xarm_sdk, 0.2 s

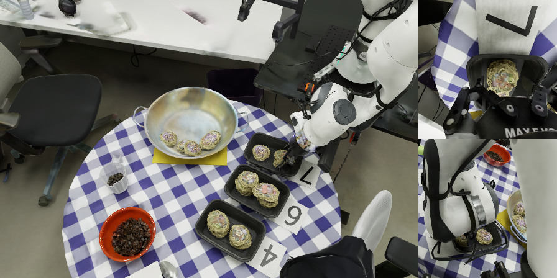R 388 -116 37, -5 -32 -95, 100 3 -6, 81. Camera 1042 -60 958, -53 -28 -80, -47 88 0
arm.set_servo_cartesian([388.4, -115.9, 36.7, -176.5, 18.6, 92.8])
arm.set_gripper_position(785)

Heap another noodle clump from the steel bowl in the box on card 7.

arm.set_servo_cartesian([386.0, -115.9, 37.6, -176.6, 18.3, 92.8])
arm.set_gripper_position(786)
